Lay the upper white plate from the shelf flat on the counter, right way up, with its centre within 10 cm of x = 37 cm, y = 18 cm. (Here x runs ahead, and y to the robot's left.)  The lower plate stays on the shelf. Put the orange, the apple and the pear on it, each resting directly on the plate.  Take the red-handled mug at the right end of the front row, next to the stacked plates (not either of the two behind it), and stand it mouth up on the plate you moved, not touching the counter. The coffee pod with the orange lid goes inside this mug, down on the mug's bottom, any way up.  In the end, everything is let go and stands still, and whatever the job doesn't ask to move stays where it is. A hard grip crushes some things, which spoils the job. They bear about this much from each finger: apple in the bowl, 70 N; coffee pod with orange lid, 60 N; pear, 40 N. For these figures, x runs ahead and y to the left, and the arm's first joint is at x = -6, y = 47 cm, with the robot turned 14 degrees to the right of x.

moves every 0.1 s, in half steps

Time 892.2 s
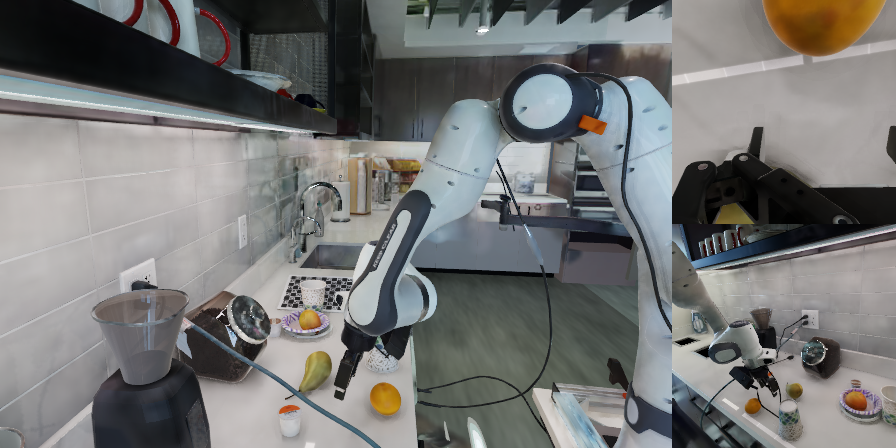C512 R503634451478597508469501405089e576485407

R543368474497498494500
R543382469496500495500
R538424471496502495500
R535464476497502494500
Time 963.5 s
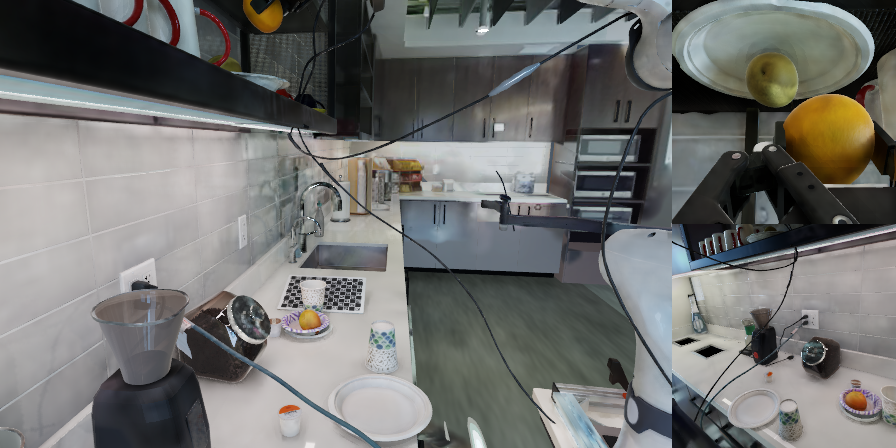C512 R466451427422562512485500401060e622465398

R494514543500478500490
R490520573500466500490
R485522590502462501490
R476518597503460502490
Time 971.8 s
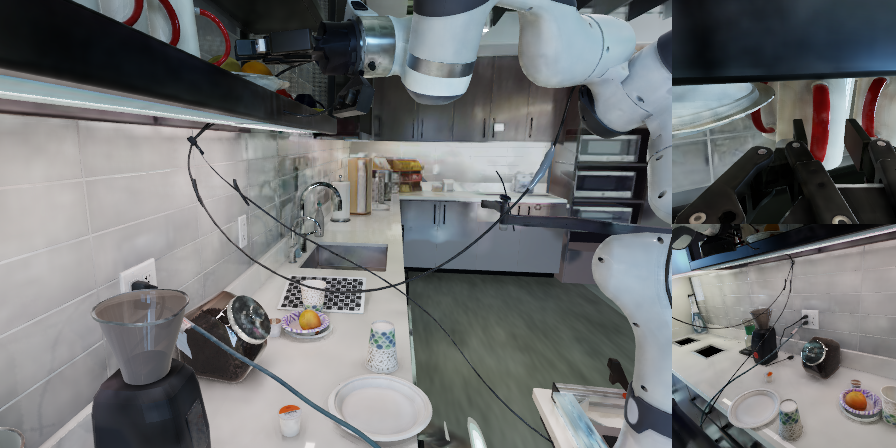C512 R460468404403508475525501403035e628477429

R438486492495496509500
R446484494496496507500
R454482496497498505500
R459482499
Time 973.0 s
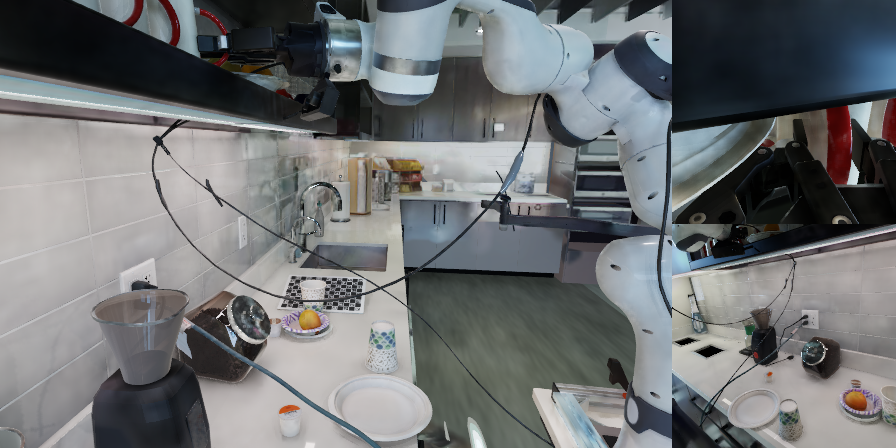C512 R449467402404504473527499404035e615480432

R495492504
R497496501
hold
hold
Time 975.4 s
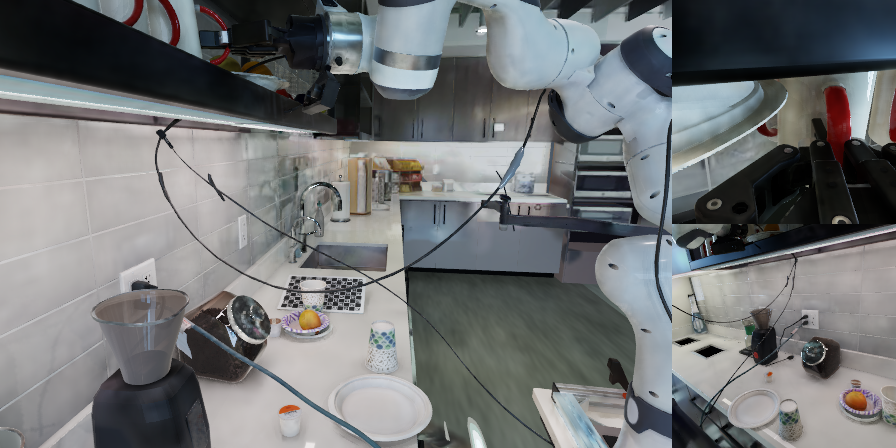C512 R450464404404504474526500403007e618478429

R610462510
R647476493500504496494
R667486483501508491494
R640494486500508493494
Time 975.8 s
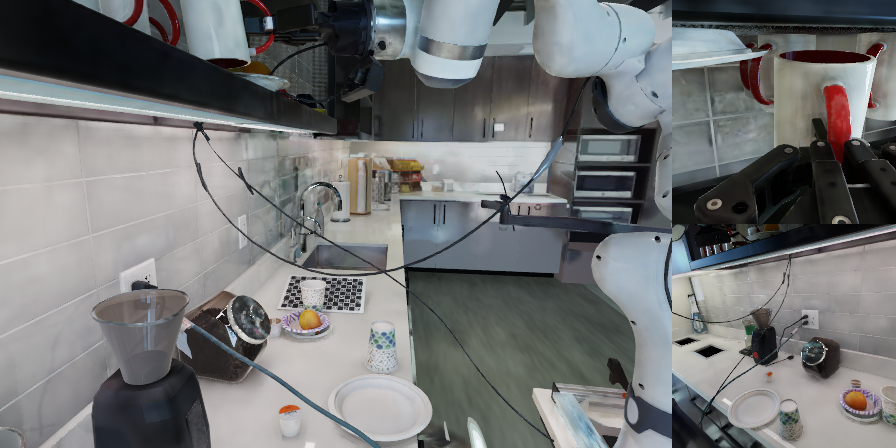C512 R465460404403506476523499403007e633475425

R619498495493510484494
R586504499489510482494
R587498509482514476494
R570496511483512478494
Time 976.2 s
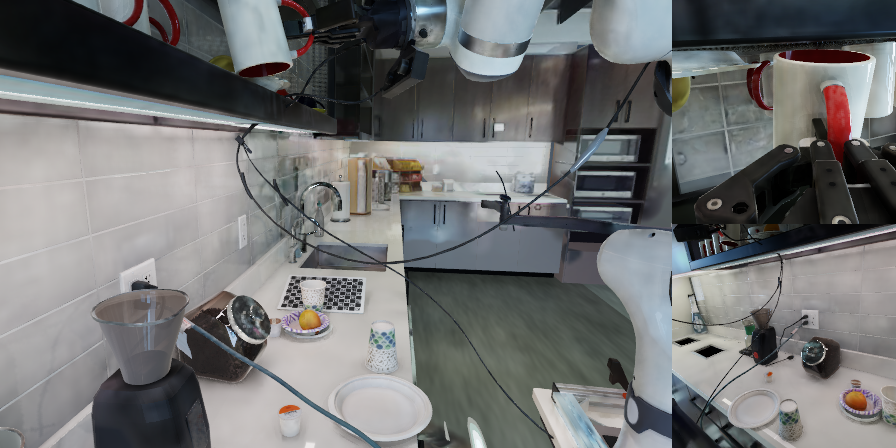C512 R480462404403516482516490402007e650472409

R579494516478518471494
R588496519471522462494
R595512523465524457494
R599526529461526456494
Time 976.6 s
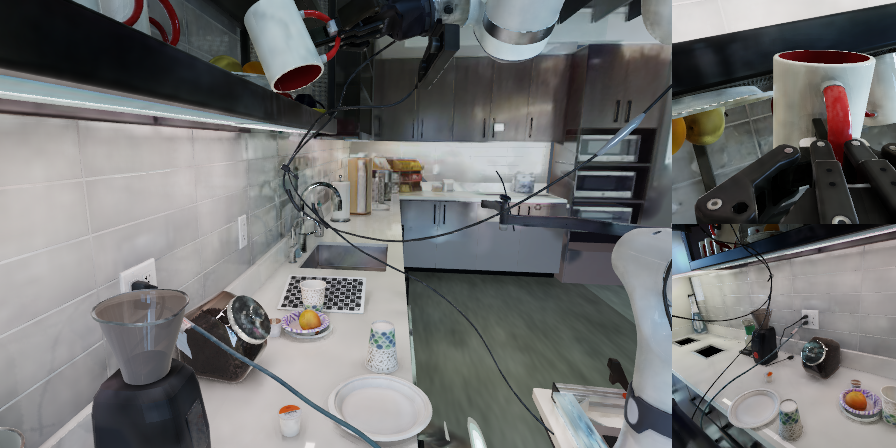C512 R488464407406530487505475403007e658471392

R584556535453528466494
R568584535448528474494
R549624535443526483494
R536650530440526488494
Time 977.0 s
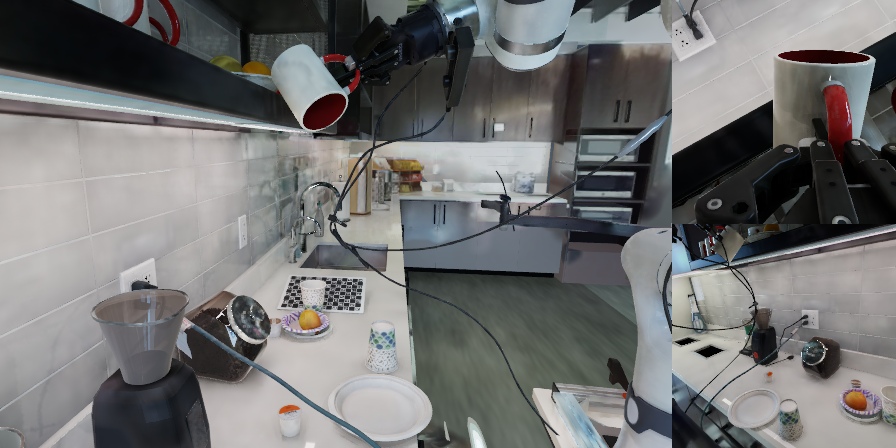C512 R496480415411545490483448417007e662472384

R531660534438526492494
R529654538438528496494
R527646541438528499494
R525642545438528499494
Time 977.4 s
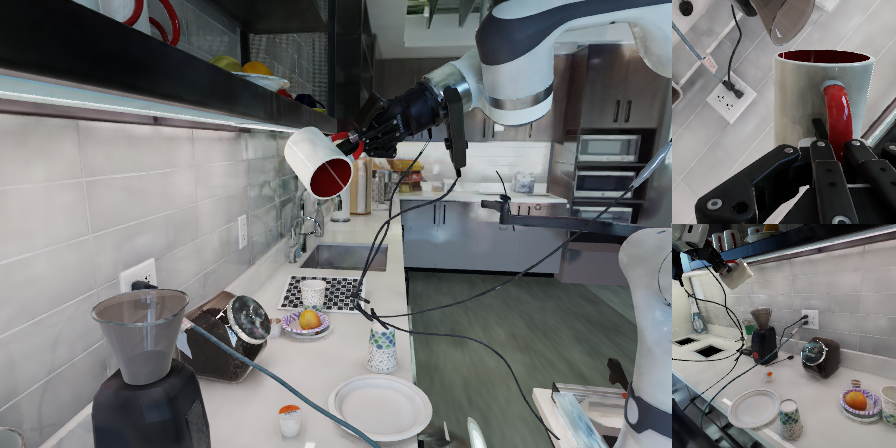C512 R499504422413547487470428438007e662473387

R525638553438528499494
R525634561439528497494
R525632565441526498494
R524628570441526498494
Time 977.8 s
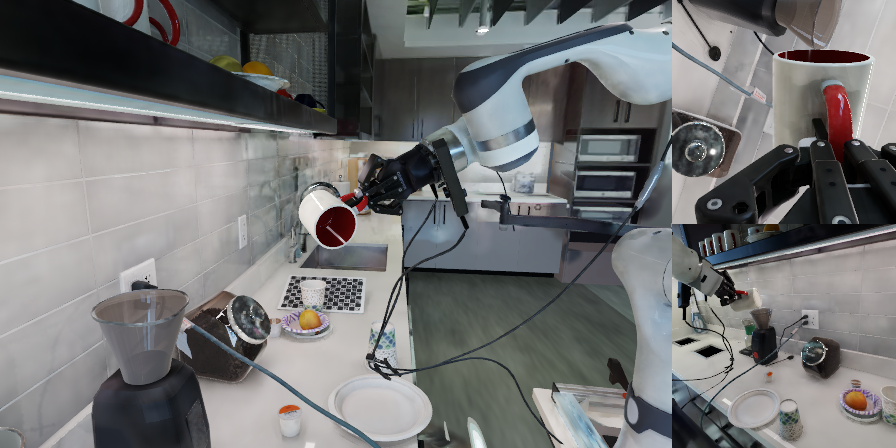C512 R503533433413547484457413477007e659472399

R524624567441524498494
R523620564441524498494
R523610552438518499494
R521600544436516502494
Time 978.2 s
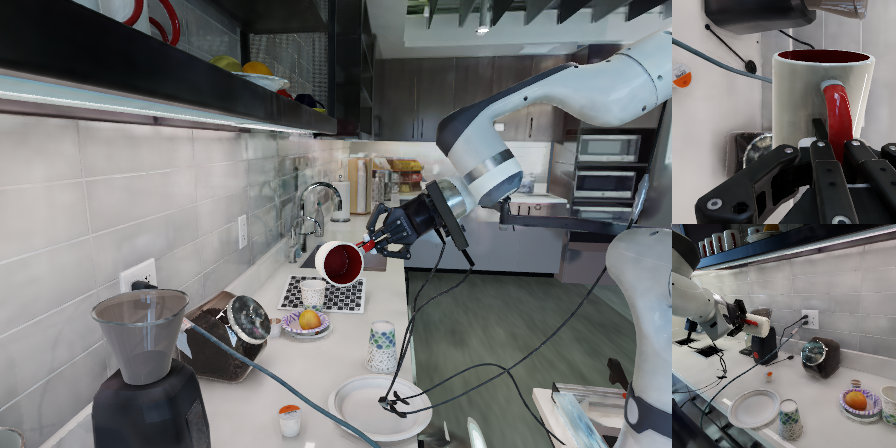C512 R508556443414546480451414512007e652472409

R520588537435512504494e450498543
R517578535435512504494
R517568526434510506494
R518562520432508505494
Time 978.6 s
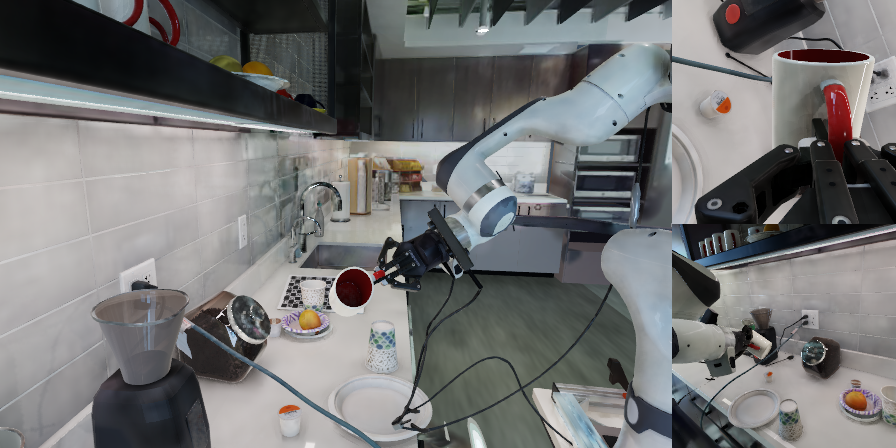C512 R515574448413539471452424544007e644472415

R518558513430506506494
R520554509430506506494
R520552505427504506494
R523552500424502507494
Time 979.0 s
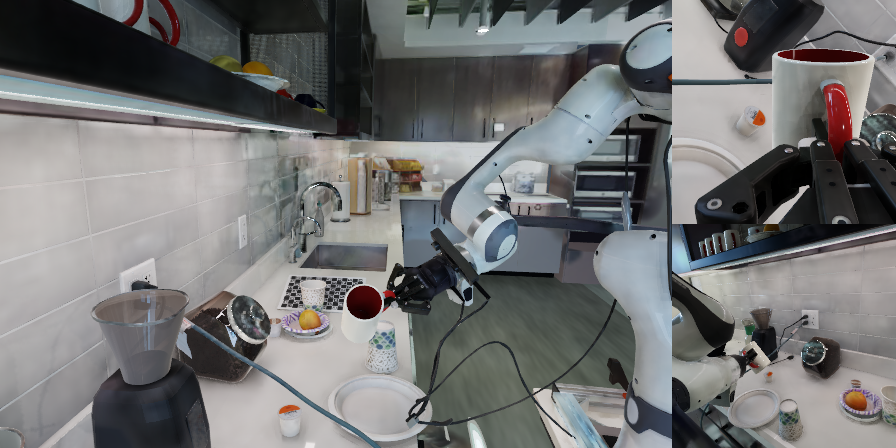C512 R521586450412531463452444568007e637475424

R524552495422502510494
R523552497418504515494
R521552496417504516494
R520554498416506518494
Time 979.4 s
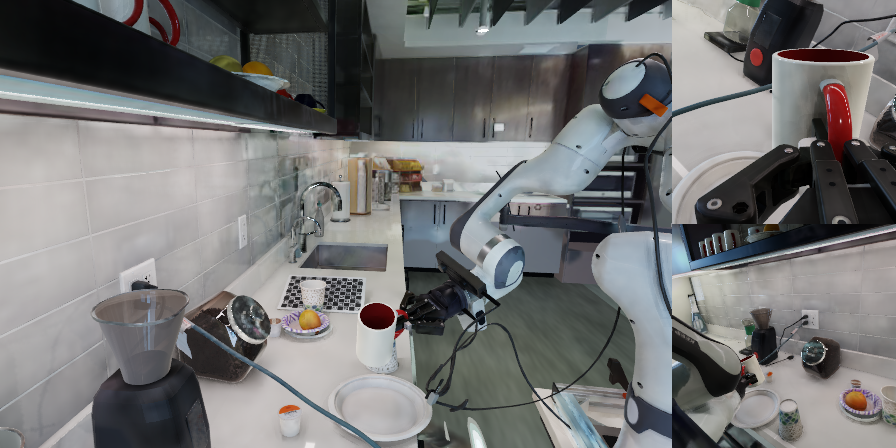C512 R529598449412519457453473584007e643488440

R513566501423504518494
R509578501432504518494
R495584501451502518494
R484586500468502516494
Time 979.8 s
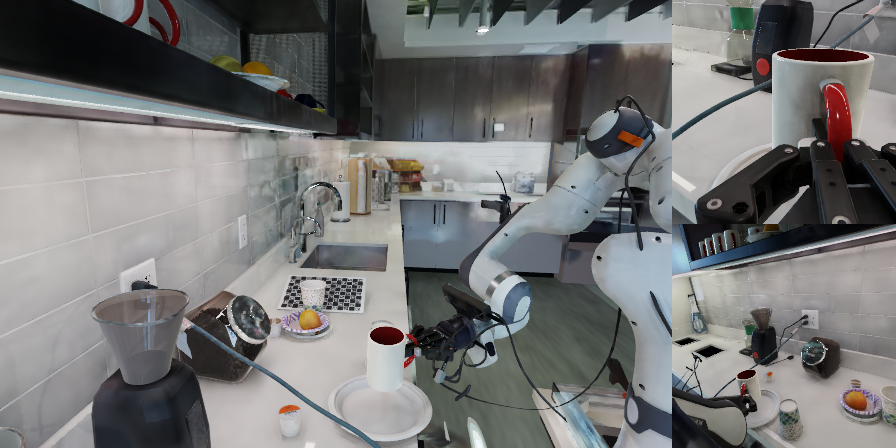C512 R534612449410506456456495590007e649505452

R477576500479500516494e523642557
R475566499487500515494e516624544
R476546502490500513494
R477532503494500510494
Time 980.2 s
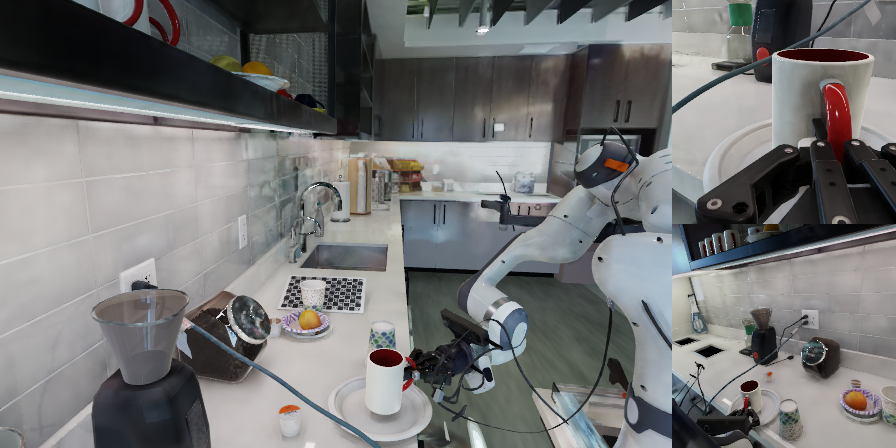C512 R533625449410501456456500590007e651522459

R478518501495500509494
R480512498497500510494
R483502497498500508494
R484500495498500508494
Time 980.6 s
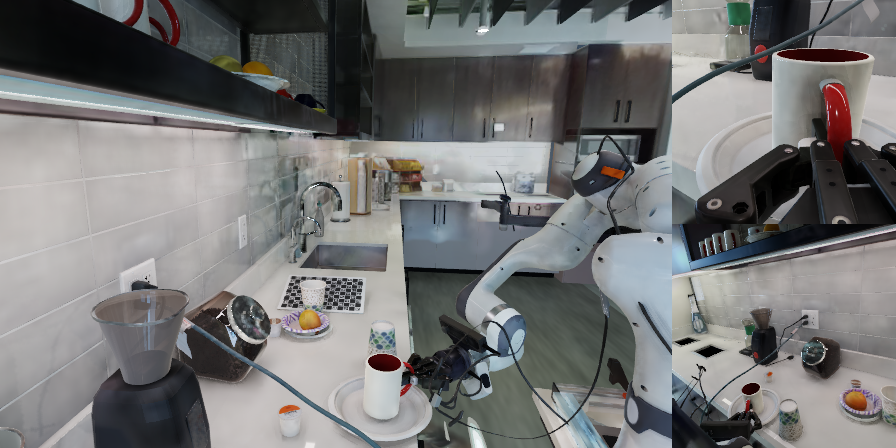C512 R532629450410499456456501590007e651527460

R486500496499500506494
R486500496499500506494
R486500496499500506494
R486500496499500506494
R486500496499500506494
R489500496
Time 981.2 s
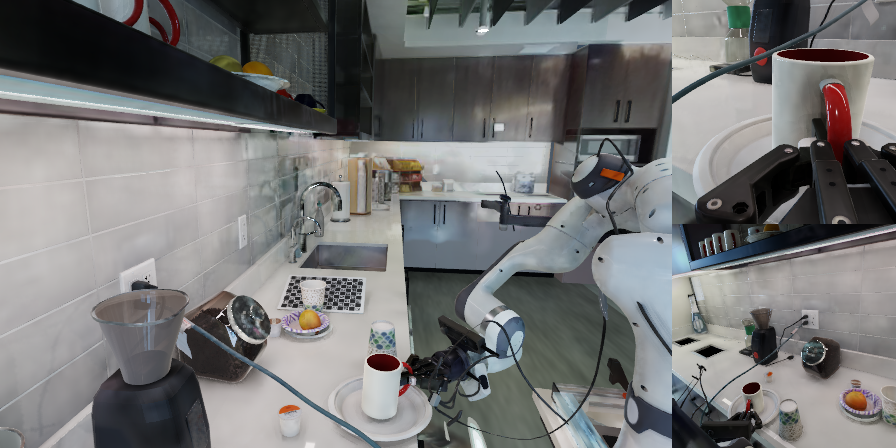C512 R531629450410497456456500590007e651528461

R493500496
R498500496
hold
hold
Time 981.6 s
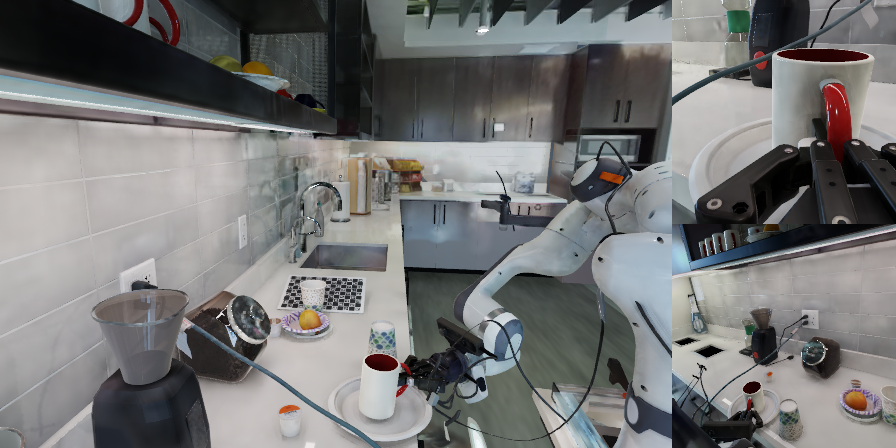C512 R530629449410495456456500590007e651530461

hold
hold
R503500499501500498540
R503500499501500498540
R503500499501500498540
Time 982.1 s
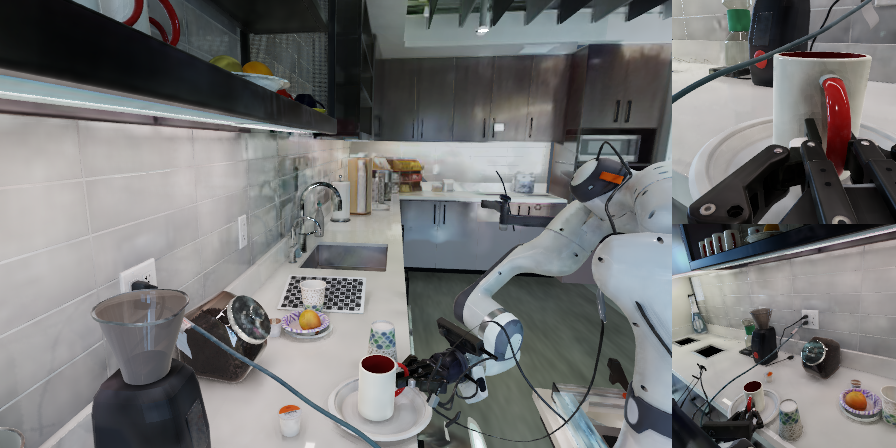C512 R530629449410496456456500590022e651530461

R503498499501500498540
R503498499500500500540
R503496499498500499533
R503496499498500499524
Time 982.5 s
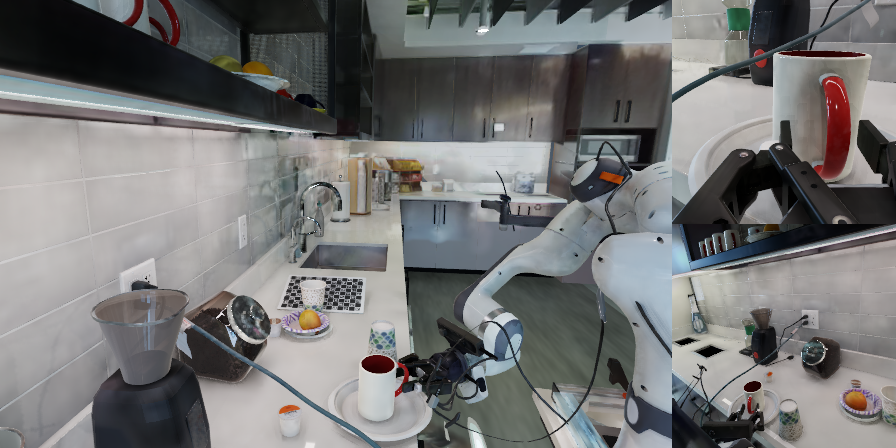C512 R530629449410496456456500590053e651530461

R503496499498500499515
R503496499498500499507
R503496499
R503496499
R503496499
R503496499
R502496501
R502496501
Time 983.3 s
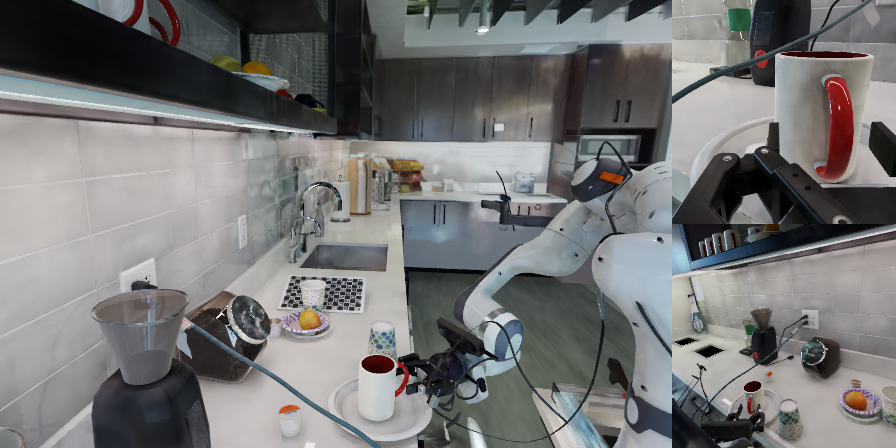C512 R530629449410496456456500590068e651530461

R503496502
R501498503
hold
hold
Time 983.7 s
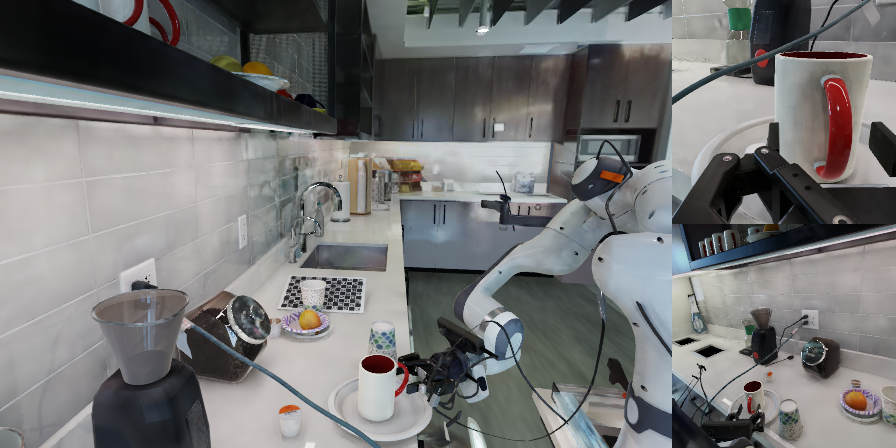C512 R531629449410497456456501590068e651528461

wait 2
R524484514
R549468526
R557422542505496491500
R555382553513490482500
R514350547521480468500
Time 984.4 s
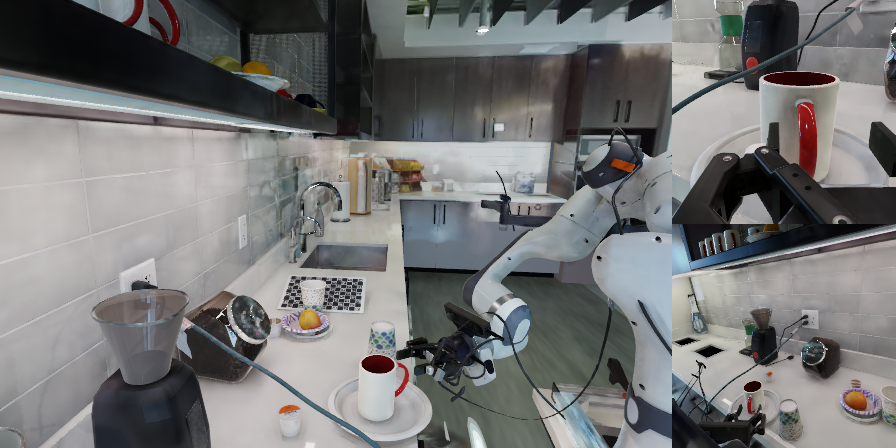C512 R536622456409498458458501591068e654522458

R473332535528470456500e427282402
R422360515532454454500e391330428
R390398506533444455500
R368458504531436462500
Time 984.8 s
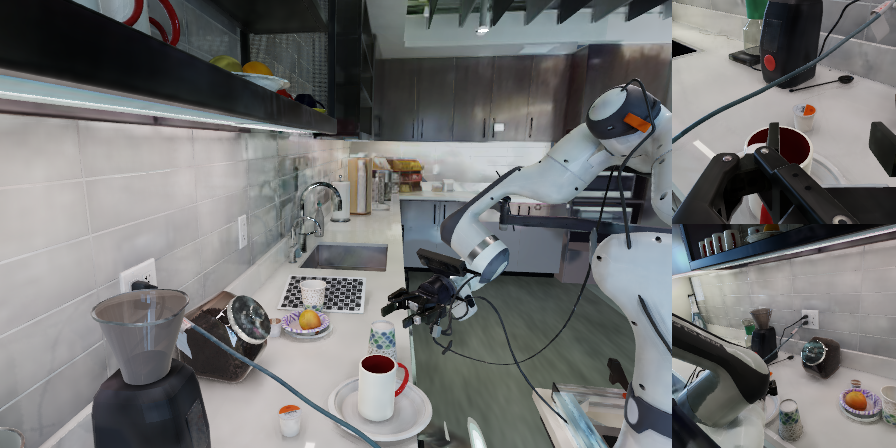C512 R529598461420520444443499582068e644496447

R351494518527434474500
R342518522519432483500
R342536526511432488500
R348572507504436493500e341686586
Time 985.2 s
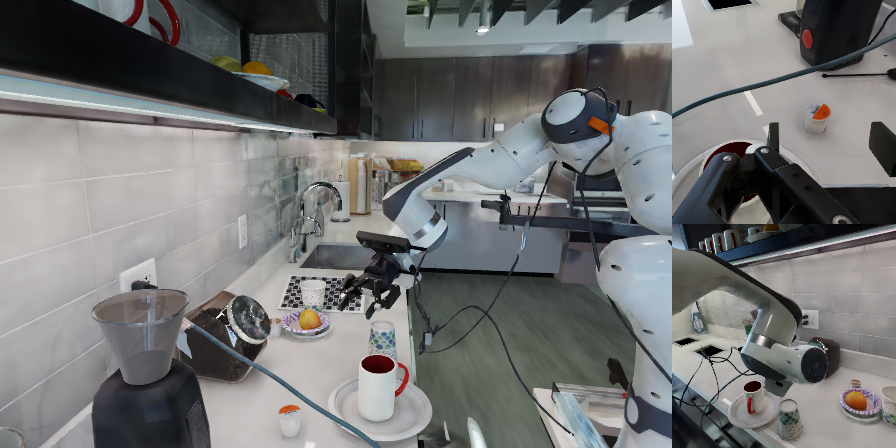C512 R504595460452542423415498553068e618500452

R353606487500440496500e333712570
R373636459494450499500
R392654442491460499500
R417640447491470499500
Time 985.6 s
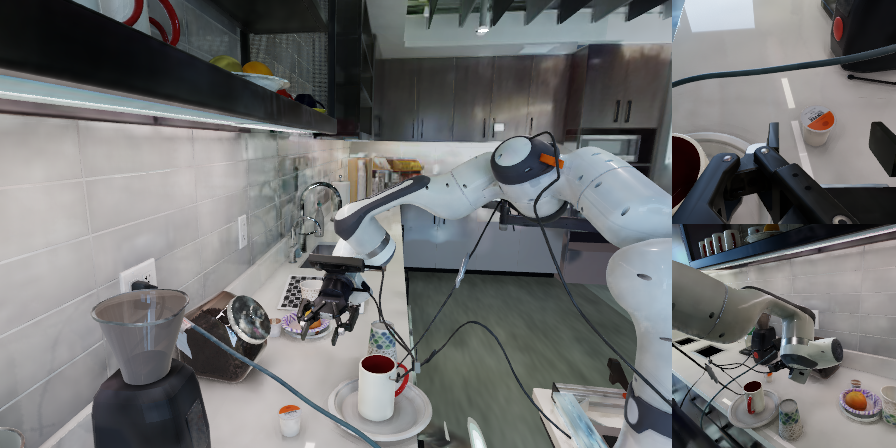C512 R486610450474544414404500528068e598522457

R438616459494478499500
R463572488496486500500
R481540510497492501500
R494520522
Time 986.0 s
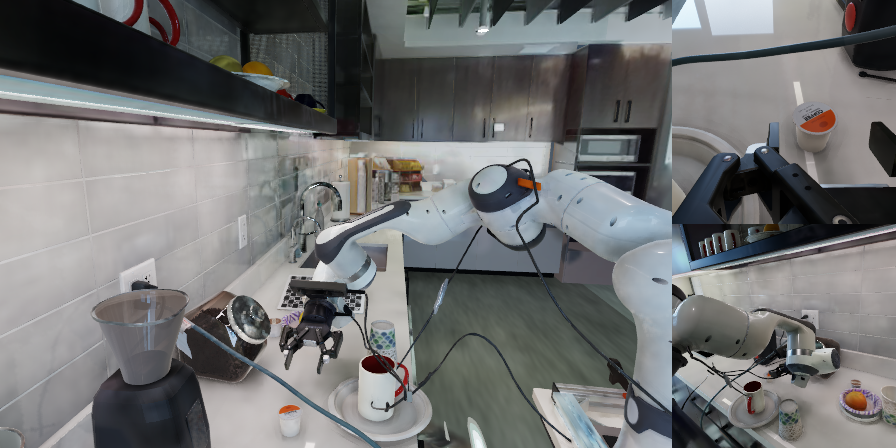C512 R480620444480542411402500522068e588534456

R500514523
R502516517
R502520508
R498520503
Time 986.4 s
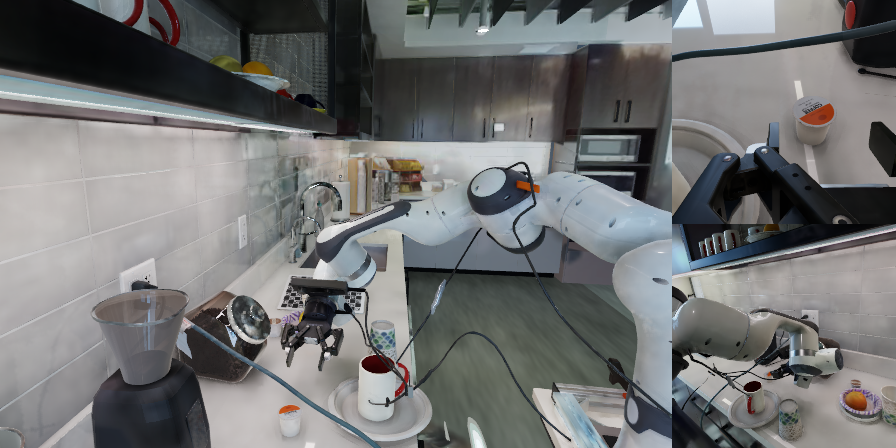C512 R480620446481542411402500521068e588536456

R495516501
R495508501
R496500502
R501496503
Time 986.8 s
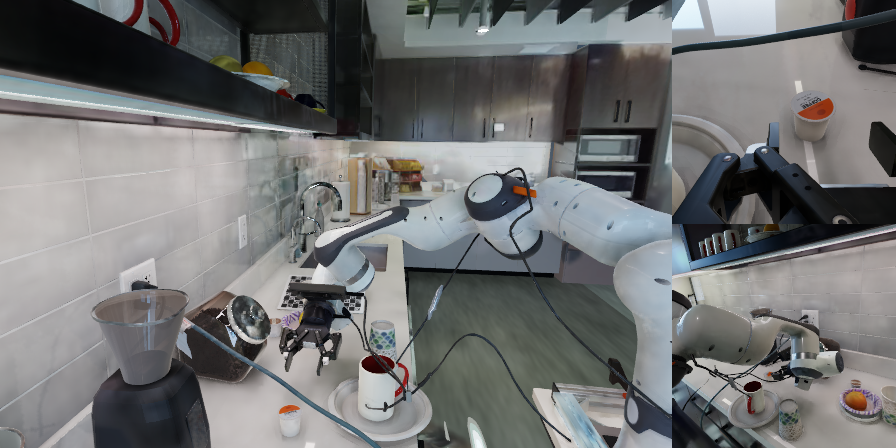C512 R480622446481541411402500520068e586539456

R502494504
R503496502
R503496499
R504498498
R504498498
R504498498
R504498498
R504498498
R500510479
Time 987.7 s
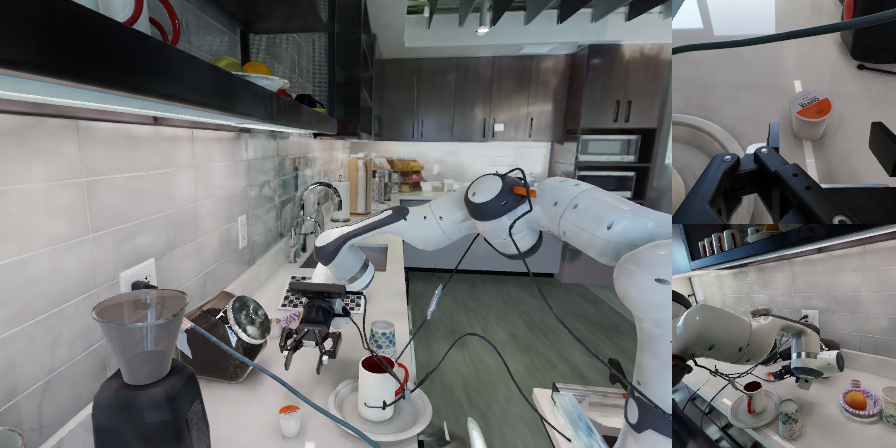C512 R479622447481541411402500521068e586539456

R496522459
R491536439
R484546428
R481544429
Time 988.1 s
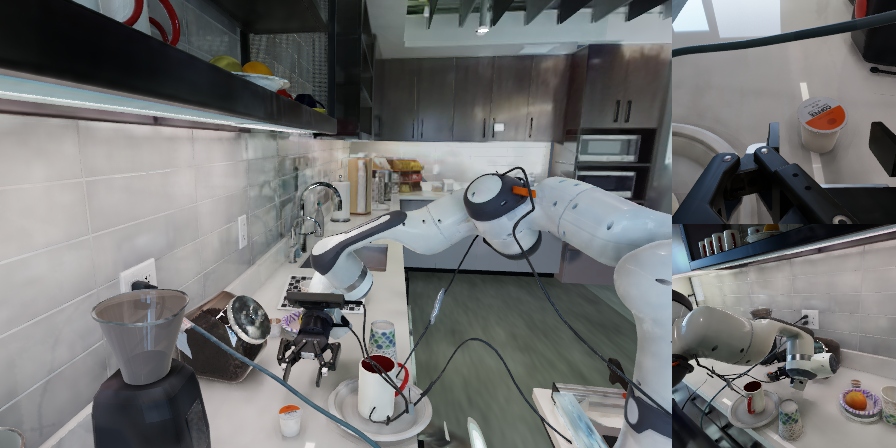C512 R479626439484541410402502519068e586539456

R480540435503504502500
R483532446504504505500
R482526455502504504500
R484522460501504505500
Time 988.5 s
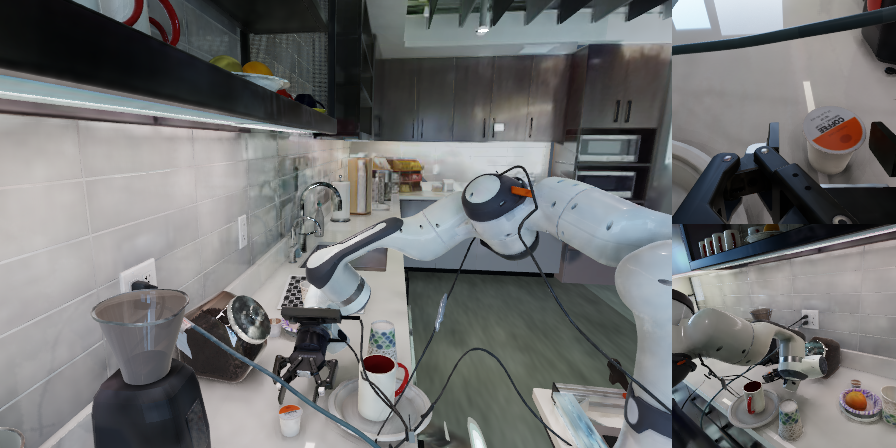C512 R478631430485542410402503518068e584539455

R483520462501504505500
R484514472501506505500
R484508484500506507500e509502505
R486502492500506507500
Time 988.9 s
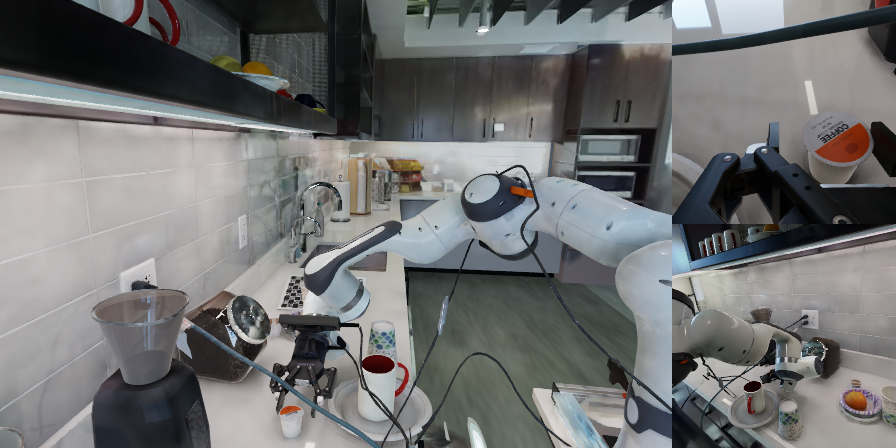C512 R478633426485542411402503518068e584539455

R486500496500506507500
R487500499500506507500
R488500500500506507500
R492498498500504507500
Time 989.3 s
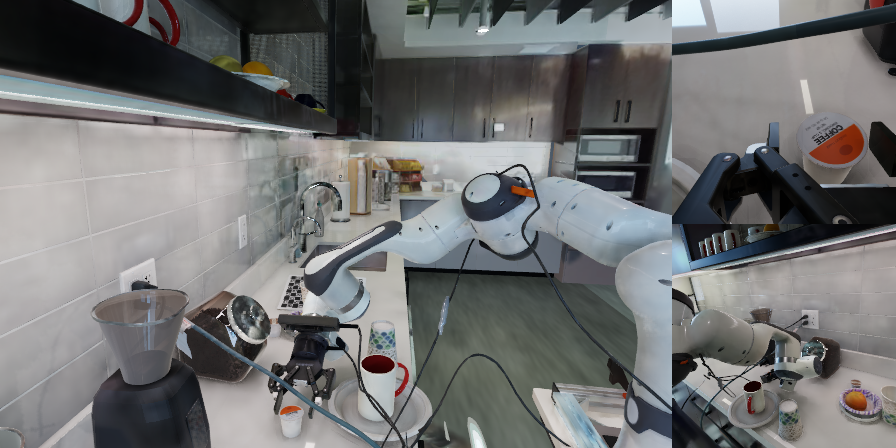C512 R476634426483543411402502520068e584539455

R497498498
hold
hold
hold
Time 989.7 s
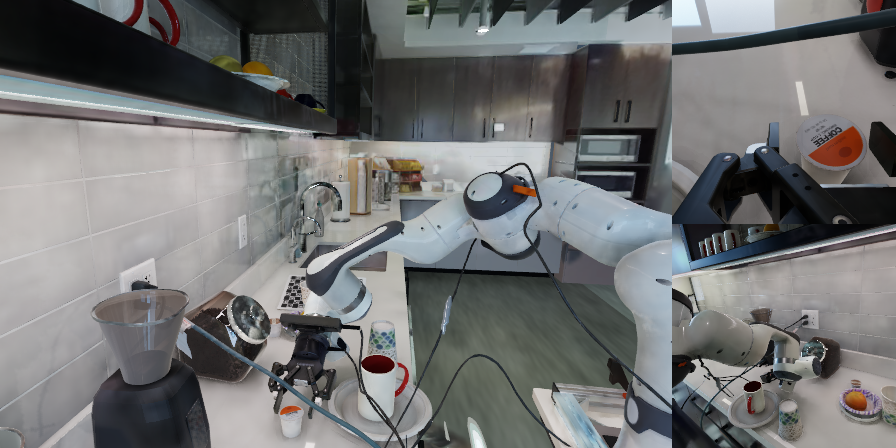C512 R476633426481542411402500521068e585539455

hold
hold
hold
R497502501498500499460
R497502501498500499460
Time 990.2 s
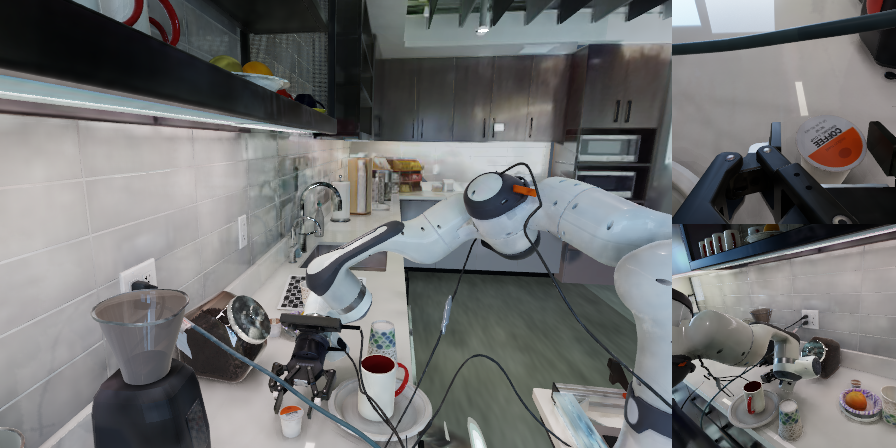C512 R476633426481542411402500521061e585539455

R497502501498500499460
R497502501498500499460
R497502501498500499460
R497502501498500499460
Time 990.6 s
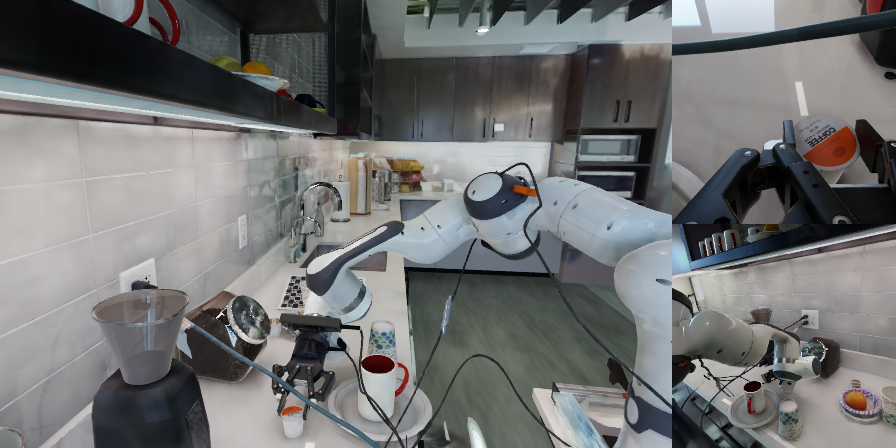C512 R476633426481542411402500521049e585539455

R497502501498500499460
hold
hold
hold
hold
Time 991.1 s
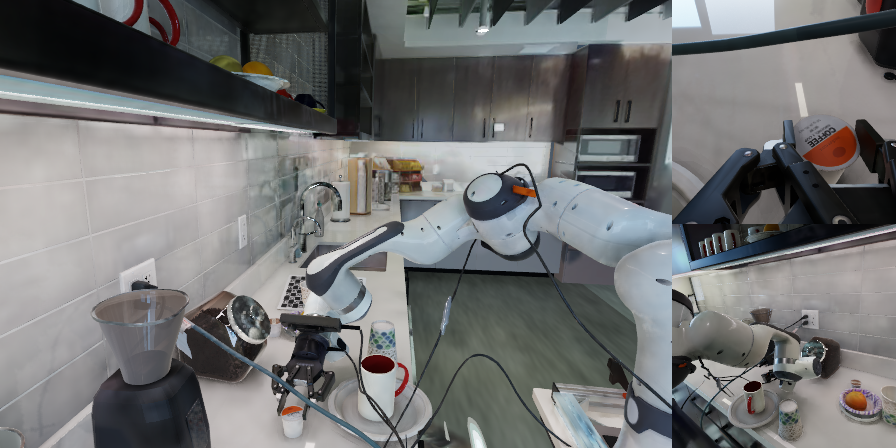C512 R476633426481542411402500521049e585539455

R501474514
R505448528
R517416566512504511490
R532390600523508525490
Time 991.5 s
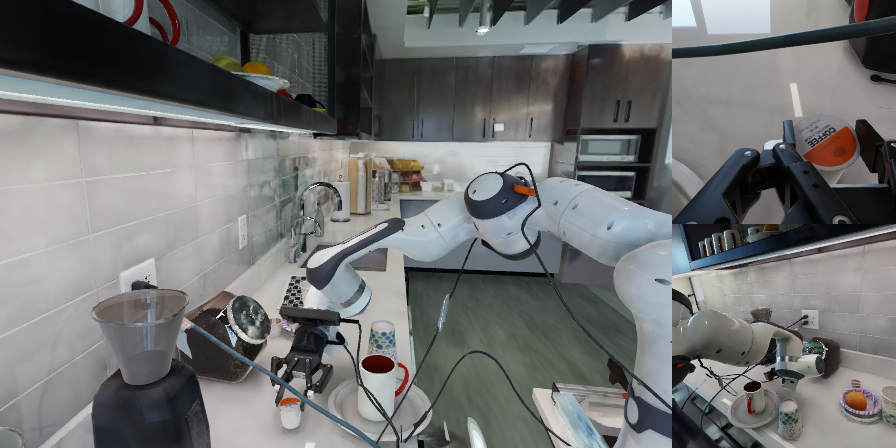C512 R474629431478542412403496522049e588537456

R555382633539512541490
R575392650552516553490
R589406649558518559490e675370521
R597418639562518561490e680392512
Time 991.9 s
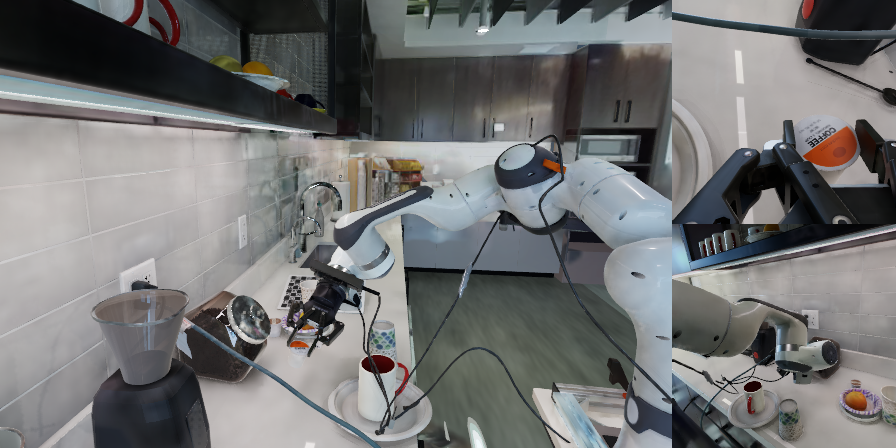C512 R477613454459549423409469529049e602525460

R596428630562516561490
R592434625564516560490
R584436623566516561490
R577434623566516561490
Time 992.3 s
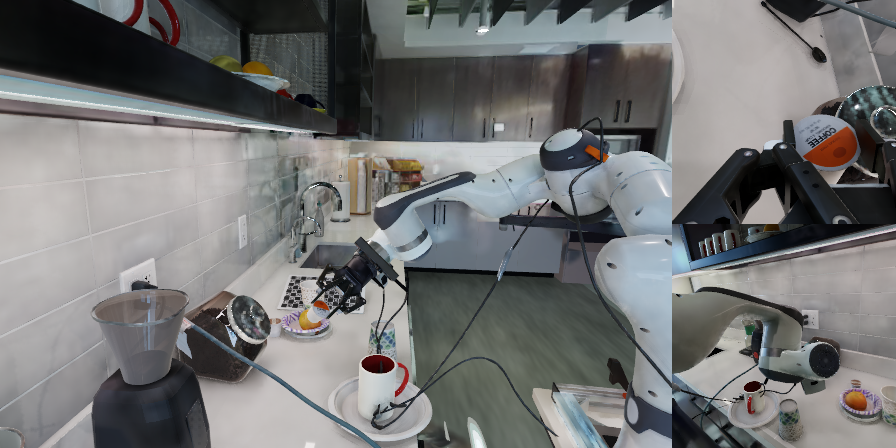C512 R489600483431550448433429522049e628519462

R574442617568512562490
R568448611570510563490
R565472595572502563490
R562488580575494562490
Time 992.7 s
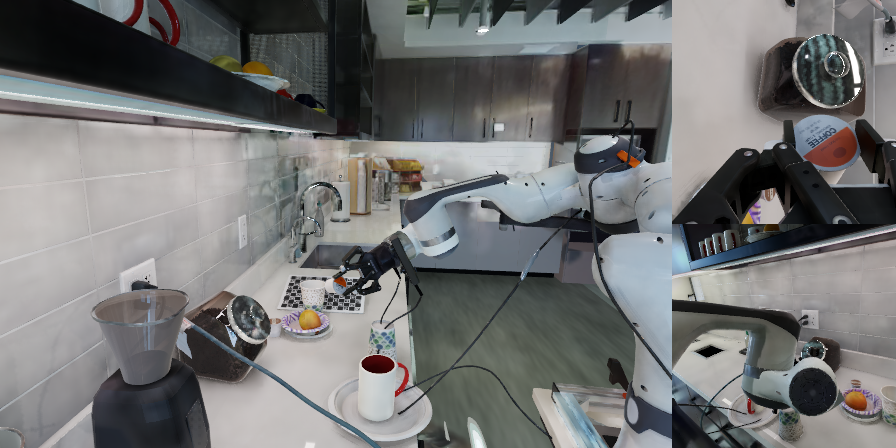C512 R499594501417543465454411501049e644523461

R559512557577484558490
R557526542581480556490e584640491
R553538533583476553490
R551540527584472551490
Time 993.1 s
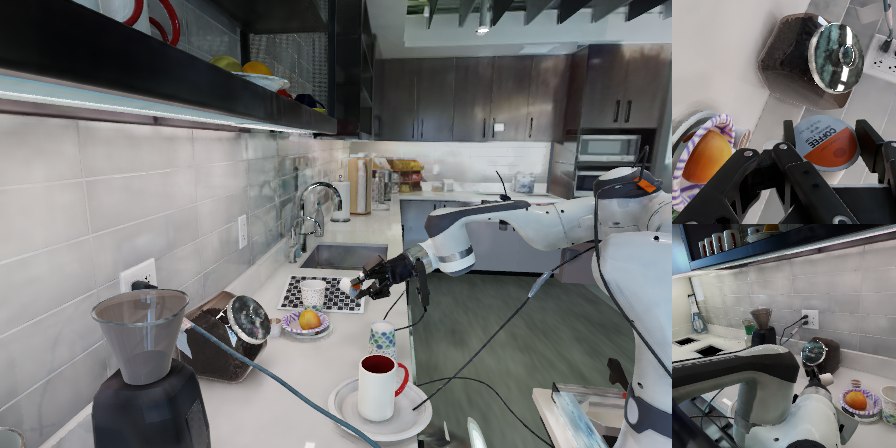C512 R511602511410532472481411458049e657541460

R555540525586468547490
R557538526586468547490e529590482
R560538528587468546490e521574484
R562542529588468544490
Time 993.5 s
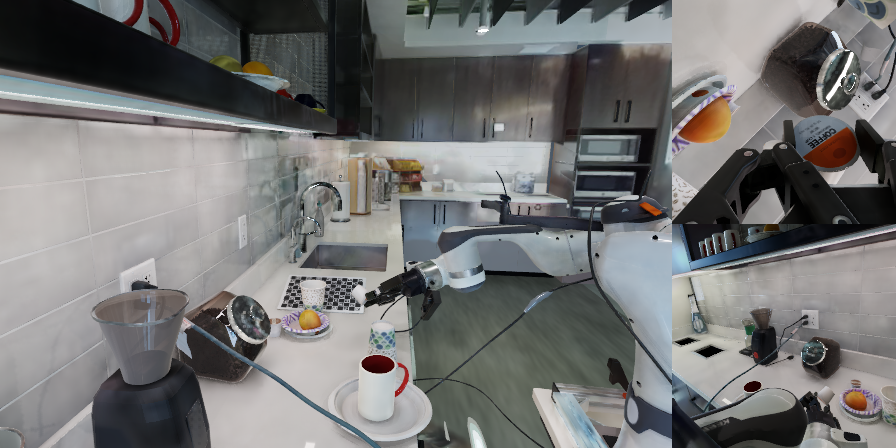C512 R519610515408525470504430429049e661555458

R563546527587468541490
R563548527587470541490e499552490
R561556526577472538490e491544495
R559562525571476534490
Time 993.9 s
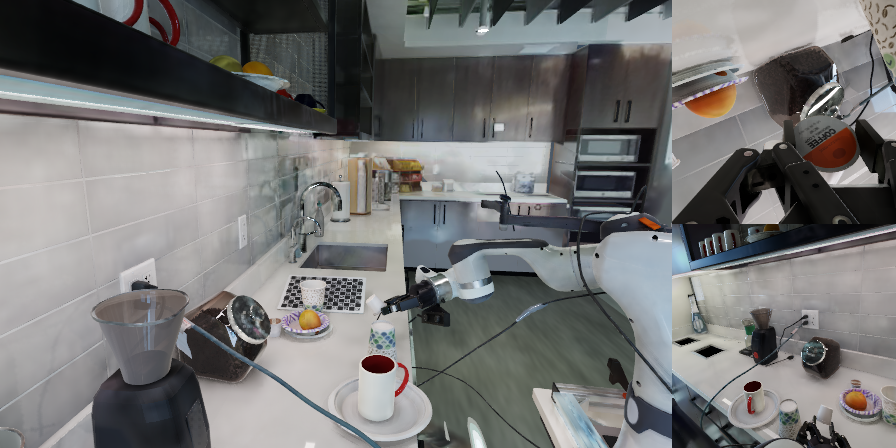C512 R530621520408520465528470409049e660564457

R550570522551482523490
R537578519533488515490e467522509
R522572510521492508490e464510514
R510556506513494505490
